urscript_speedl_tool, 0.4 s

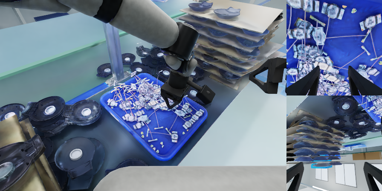R 302 204 261, -5 63 77, -100 -4 -3, 89. L 107 374 333, 0 100 1, -57 1 -82, 42. Base. Camera 466, 0 72 70, 100 0 0

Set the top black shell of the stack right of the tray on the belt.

speedl(in_tool([0.000, 0.000, 0.000, 0.00, 0.00, 0.00]), a=5) # right
rq_move(3) # right
speedl(in_tool([0.000, 0.000, 0.000, 0.00, 0.00, 0.00]), a=5) # left
rq_move(132) # left
set_base([0.035, -0.035, 0.000])
